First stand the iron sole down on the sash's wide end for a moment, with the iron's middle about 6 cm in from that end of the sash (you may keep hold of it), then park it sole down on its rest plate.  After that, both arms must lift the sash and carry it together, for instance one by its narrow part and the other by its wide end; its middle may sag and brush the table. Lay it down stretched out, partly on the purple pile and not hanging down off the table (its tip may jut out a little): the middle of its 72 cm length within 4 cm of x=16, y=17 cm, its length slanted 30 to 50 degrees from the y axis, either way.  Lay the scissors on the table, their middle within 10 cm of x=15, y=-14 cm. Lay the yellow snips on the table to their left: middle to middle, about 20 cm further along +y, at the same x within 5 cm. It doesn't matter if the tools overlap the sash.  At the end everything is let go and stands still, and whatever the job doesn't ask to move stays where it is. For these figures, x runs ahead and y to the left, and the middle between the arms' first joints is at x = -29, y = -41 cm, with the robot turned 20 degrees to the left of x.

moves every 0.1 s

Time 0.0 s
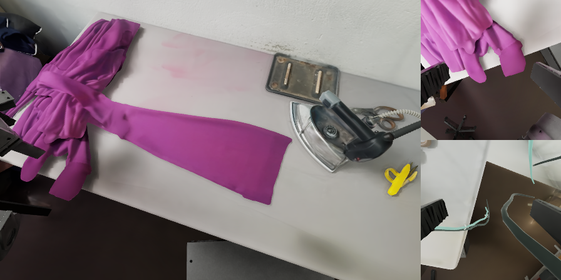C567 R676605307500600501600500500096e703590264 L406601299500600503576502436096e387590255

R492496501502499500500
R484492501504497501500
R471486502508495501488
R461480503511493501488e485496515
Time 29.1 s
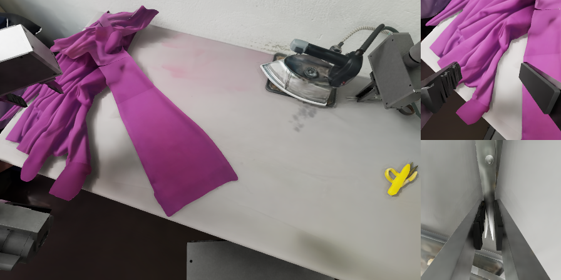C567 R616638350500600509504509401010e660584281 L410597323484594531589500546067e401592259

R500500500500500500491
R500500499500500500491
R500500500500500500491
hold
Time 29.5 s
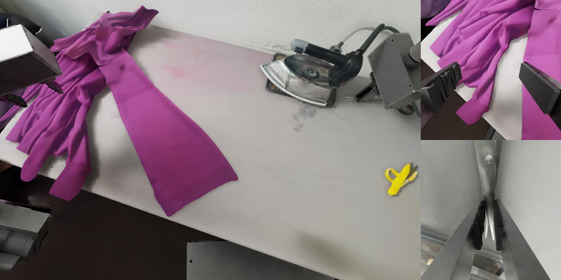C567 R616638350500600509504509400010e660585280 L410597323484594531589500546067e401592259

hold
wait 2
R496499492
R493498484
R489499476
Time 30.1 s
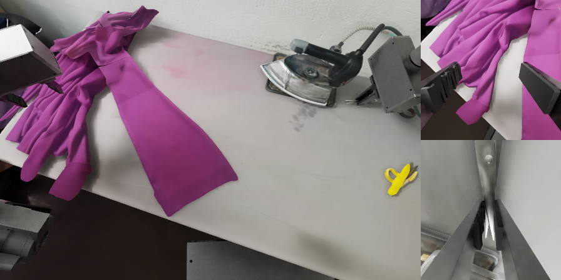C567 R613637345500600509504509401010e660587278 L410597323484594531589500546067e401592259

R486500469
R485501467
R485501467
R484501468
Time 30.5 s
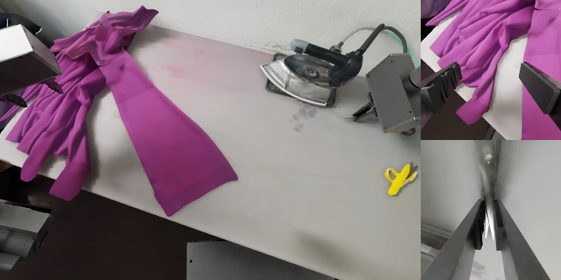C567 R607637331500600509504509401010e659593272 L410597323484594531589500546067e401592259

R483501469
R480501473
R477501477
R480501483
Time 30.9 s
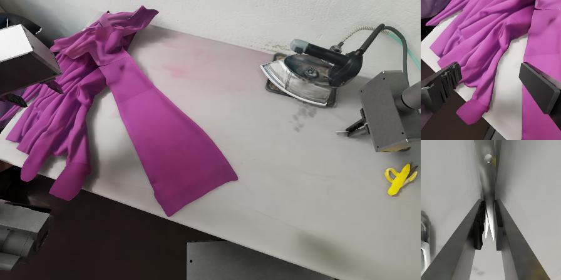C567 R599637319500600509504509401010e655596266 L410597323484594531589500546067e401592259

R484501488e485504491
R491501494500500500517e490503493
R497501498500500501517
R500500500500500500505
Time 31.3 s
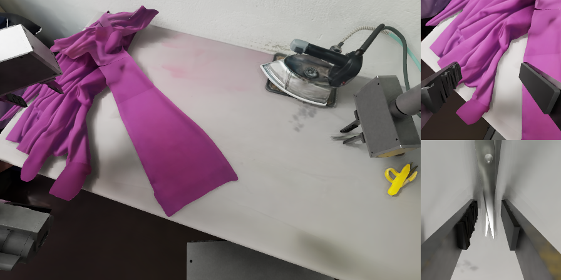C567 R596637317500600509504509401027e651597264 L410597323484594531589500546067e401592259

hold
hold
hold
R502494500499500502510
R505487500498500505510
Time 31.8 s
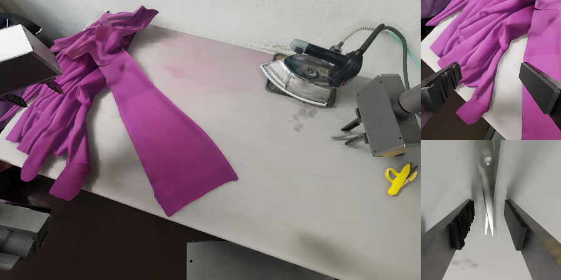C567 R597635317497600508504508400035e653597264 L410597323484594531589500546067e401592259

R514484500497499507510
R522483500496499509508
R527486501497500509500
R530489502497500508500
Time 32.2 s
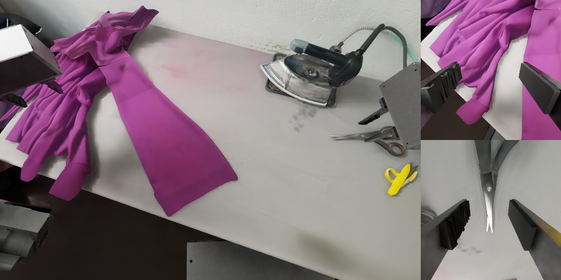C567 R606629317484599502505503400044e661597265 L410597323484594531589500546067e401592259

R523492502497500506500
R515495501498500504500
R508497500
R502499500
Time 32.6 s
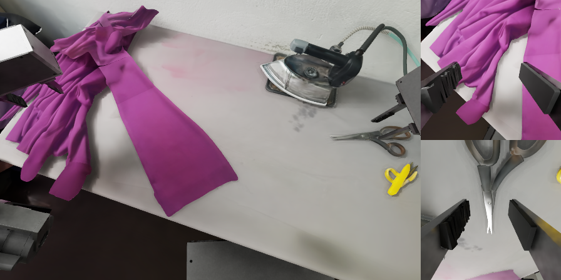C567 R612627318479598500504501400044e666598265 L410597323484594531589500546067e401592259

R500500500
hold
R498507500
R497514499
R496519498
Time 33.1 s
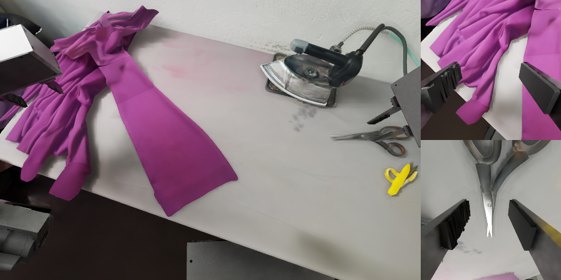C567 R611631318479598500504501400044e667599264 L410597323484594531589500546067e401592259

R495522498
R496518498
R497513499
R499506500500500500460
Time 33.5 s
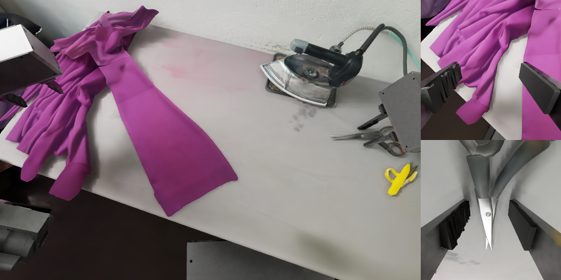C567 R609637317479598500504501400032e667600261 L410597323484594531589500546067e401592259

R500501499500500500460
R500500500500500500481
R500501500500500500482
R500500500500500500482
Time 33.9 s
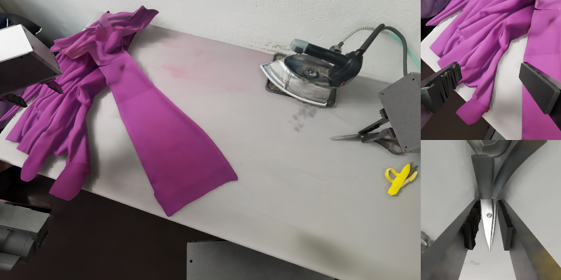C567 R609638317479598500504501400020e666600261 L410597323484594531589500546067e401592259

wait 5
R499491499
R498482498
R488475496
R480471494
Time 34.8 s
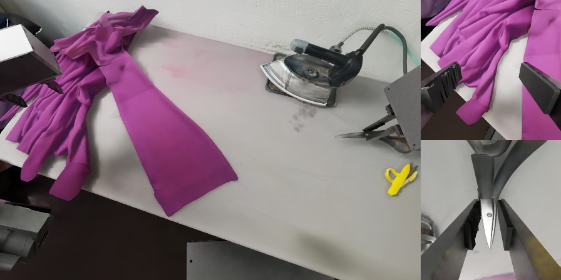C567 R606629315479598499504500400020e662599263 L410597323484594531589500546067e401592259

R464481490
R451491486
R443494487
R437495490
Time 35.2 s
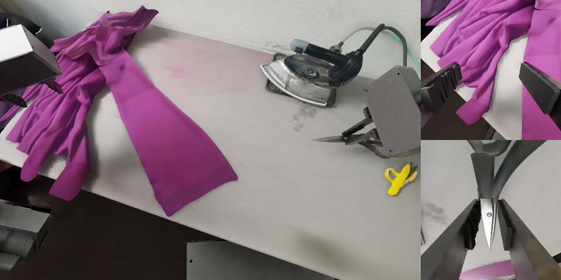C567 R584625310479598500504501400020e647596264 L410597323484594531589500546067e401592259

R436496497
R435498503
R436498507e450476503
R437498511e451470504
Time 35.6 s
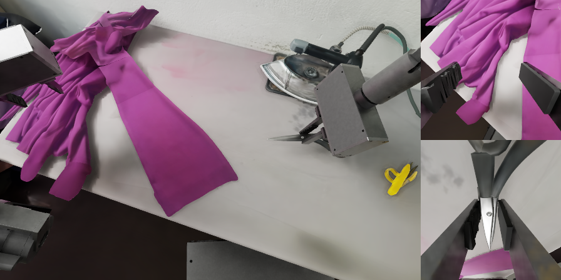C567 R556625311479598500504501400019e626586265 L410597323484594531589500546067e401592259

R436499512
R438499512
R449501510
R458504508
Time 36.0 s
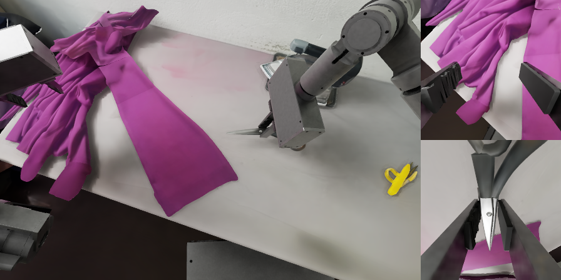C567 R532626316479598500504501400019e610572267 L410597323484594531589500546067e401592259

R475515505
R490524501
R497522499
R500515499
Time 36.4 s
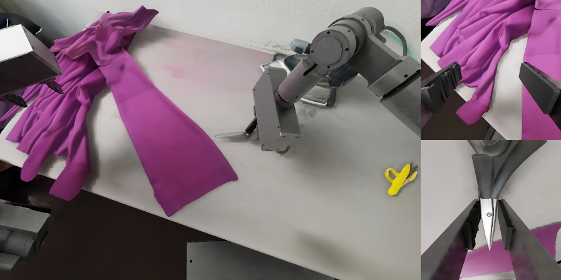C567 R527635316479598500504501400019e606567267 L410597323484594531589500546067e401592259

R500508500500500500514
R500502500500500500514
R500500500500499500505
hold
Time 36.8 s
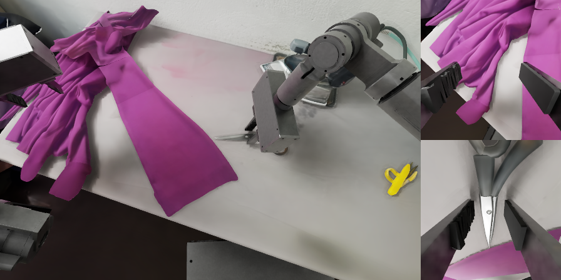C567 R527636316479598500505501400034e606567267 L410597323484594531589500546067e401592259

hold
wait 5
R500492500
R500484500
R504475499
